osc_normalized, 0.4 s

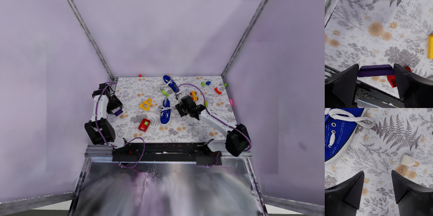R 283 -127 124, 60 27 -76, 53 -84 12, 51. L 272 383 150, 23 13 -96, 67 -74 5, 63. Camera -174 6 953, 50 3 -87, 1 -100 -2

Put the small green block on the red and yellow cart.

[-0.135, 0.701, -0.042, -0.132, 0.220, 0.450, -0.23, 0.000, 0.000, 0.000, 0.000, 0.000, 0.000, 0.46]
